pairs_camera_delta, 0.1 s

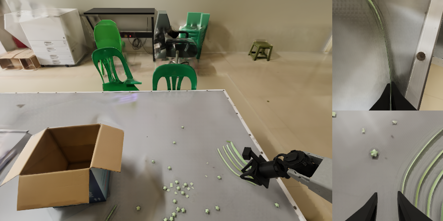R 319 262 674, -48 44 76, 55 -52 65, 26. L -331 447 520, 47 57 67, 33 60 -73, 2. Base. Camera 693, 1 -78 -63

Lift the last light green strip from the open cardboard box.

R: position x=-11 y=+2 z=-9 rotation rx=-0.1 ry=-1.9 rz=-1.5 grip=+1 | L: grip=-2 | base forward=+0 left=+0 turn_left=+0.0
